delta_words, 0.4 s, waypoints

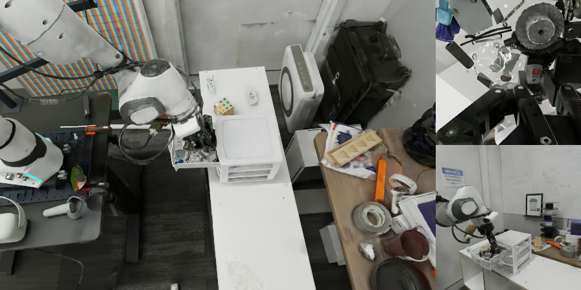R -37 819 409, 32 94 -13, 48 -5 88, 26. Camera 1263, 0 89 45, 100 0 0

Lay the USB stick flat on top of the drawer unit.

R down 14 tipaway 1 ccw 2 open 1
